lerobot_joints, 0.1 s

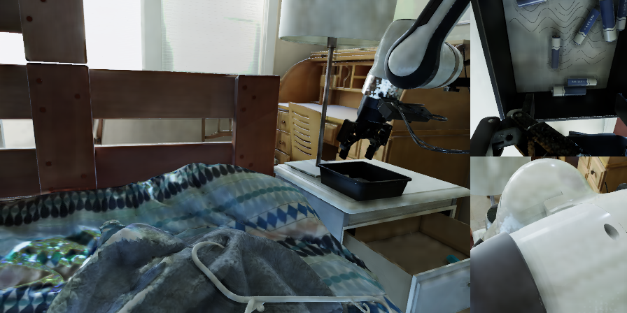R joints -22 29 5 -127 -5 170 14, 580 -164 152, 23 -4 -97, 43 90 7, 86. Camera 280 671 359, 63 -73 -25, -75 -66 4
{"j1.pos": -22.2, "j2.pos": 29.0, "j3.pos": 5.0, "j4.pos": -127.0, "j5.pos": -5.3, "j6.pos": 169.7, "j7.pos": 13.9, "grip.pos": 98}

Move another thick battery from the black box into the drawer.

{"j1.pos": -21.5, "j2.pos": 30.8, "j3.pos": 4.9, "j4.pos": -123.6, "j5.pos": -5.4, "j6.pos": 167.3, "j7.pos": 14.1, "grip.pos": 97}
